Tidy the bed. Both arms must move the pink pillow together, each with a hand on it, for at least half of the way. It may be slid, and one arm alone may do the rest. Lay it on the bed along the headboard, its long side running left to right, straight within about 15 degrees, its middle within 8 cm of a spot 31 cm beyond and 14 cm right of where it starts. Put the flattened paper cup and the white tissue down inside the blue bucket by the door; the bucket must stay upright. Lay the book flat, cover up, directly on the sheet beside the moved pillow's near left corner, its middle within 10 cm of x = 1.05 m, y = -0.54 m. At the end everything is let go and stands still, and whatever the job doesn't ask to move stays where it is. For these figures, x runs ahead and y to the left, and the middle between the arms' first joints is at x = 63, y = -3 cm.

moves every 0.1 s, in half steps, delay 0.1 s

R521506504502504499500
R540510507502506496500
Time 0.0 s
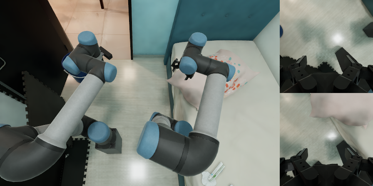C561 R567681386499600503577502436085 L443680380501600502576501435085

R589522516506514491500
R631534525508522487500
R673546531510528483500
R701554535511534482500
R716560536511536482500
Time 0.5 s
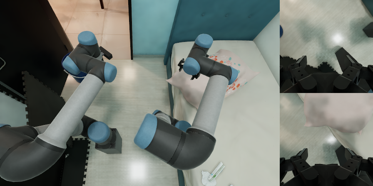C561 R581684389505600506571501430085 L443680380501600502576501435085

R725562537513538480500
R729564536512538479500
R732564536512540479500
R726562536512538479500
R720560533513536480500
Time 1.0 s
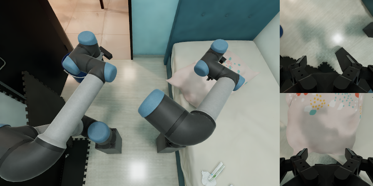C561 R615692396517598511556500417085 L443680380501600502576501435085

R685552527510530483500
R651544522508526487500
R602530513506518491500
R563520508504512495500
R534512502502506499500
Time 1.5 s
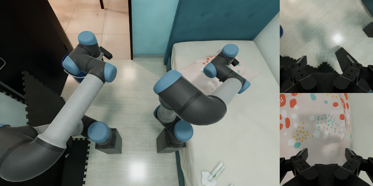C561 R641699400527595513543500410085 L443680380501600502576501435085

R517506500
R507504500
R503502500
hold
hold
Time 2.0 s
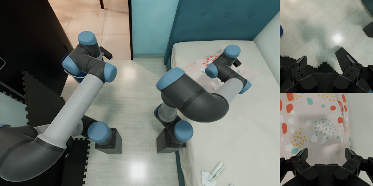C561 R644700400528595513541500409085 L443680380501600502576501435085

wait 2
R501524494
R504548492
R513592488499502498500
R521630484
R524634489
R524626492
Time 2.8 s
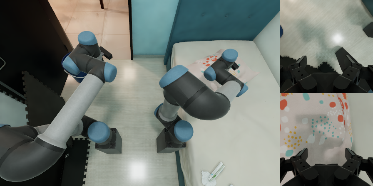C561 R646709399528595513541500409085 L443680380501600502576501435085

R516592495
R510560497
R506536498500500500460
R503520498500500500460
R500512497500500500460
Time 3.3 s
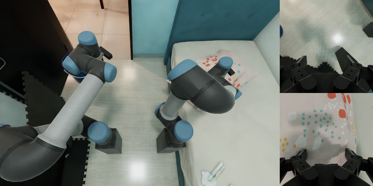C561 R648722399529595512541500409085 L443680380501600502576501435085

R500508497
R499506498500500500460
R499504498500500500460
R499502498500500500460
R500500500500500500460
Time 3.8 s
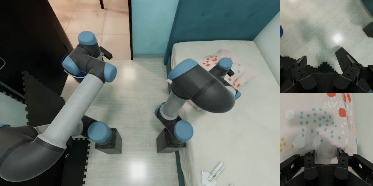C561 R649723399529595512540500409038 L443680380501600502576501435085

R500498500500500500469
R500498500500500500483
R500498500500500500483
R500498500500500500483
R492498506500508500490 L520504507500504497500
R485498514500516500490 L540510513504506495500
R474498525500528500490 L587520530508516487500
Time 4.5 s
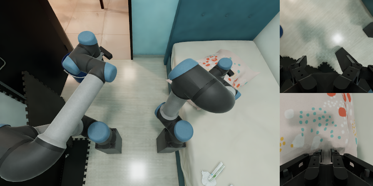C561 R648724399528595512540500408017 L443680380501600503576501435085

R464498535500538500490 L628532544510522480500
R458498541500544500490 L668542557514530475500
R455498546500548500490 L695548567516536471500
R454498552500550500490 L711554569516538468500
R456498555500550500490 L723556571518540467500
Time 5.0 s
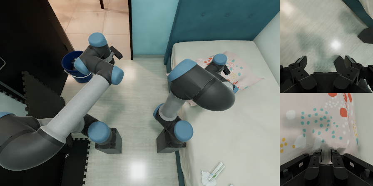C561 R643724403530595506522500402017 L463684387512599508567498426085

R461498554502546499490 L726558568516542465500
R466498551500542497490 L729560566516542465500
R476500538500530497490 L730560563516542465500
R484500525499520498490 L728562562516542465500
R491500514500510500490 L730564558518542464500
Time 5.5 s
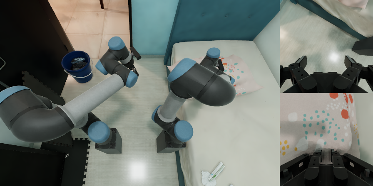C561 R637724410531595500499500400017 L497692398532594512549494413085

R496498508 L730566553517542462500
R499498506 L730566550517540462500
L732566546516540461500
L732568539516540461500
L732570534516540461500
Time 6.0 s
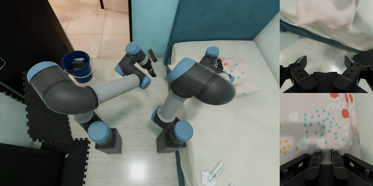C561 R637723412531595498496500400017 L531701407552585511529495404085

L732574524514538459500
L732578514514536459500
L723582498512534459500
L714586482510532460500
L676576475506526465500
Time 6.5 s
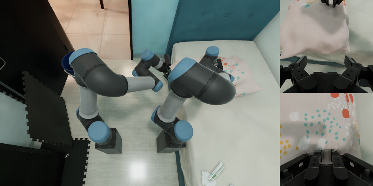C561 R637723412530595498496500400017 L566712410570571505509498400085

L644564472504522472500
L596546478501514482500
L558528484502510489500
L531516492500506493500
L516508495
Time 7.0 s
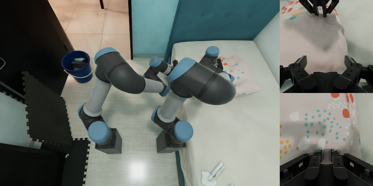C561 R637723412530595499496500400017 L585721407579561499499500400085

L508506497
L506504498
L503502498
hold
hold
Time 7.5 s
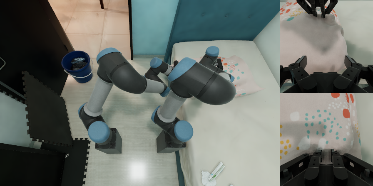C561 R637723412531595499496500400017 L587722407580560498498500400085

hold
hold
L509510506501500502468
L521520512501500502468
L545540514501500502468
L565556516501502502469
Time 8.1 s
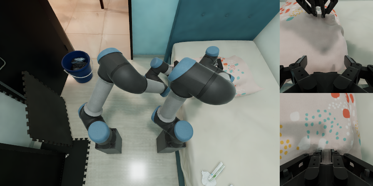C561 R637723412531595499496500400017 L588722407580560498497500400077

L570556513500502500483
L566554508
L546538505
L530524503
L517516502500500500460
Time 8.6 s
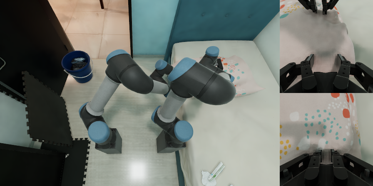C561 R637723412531595499496500400017 L597730409580560497497500400053

L508512501501500502460
L506510501500500503460
L503508500500500503460
L500506500498500501463
L498502501500500500476
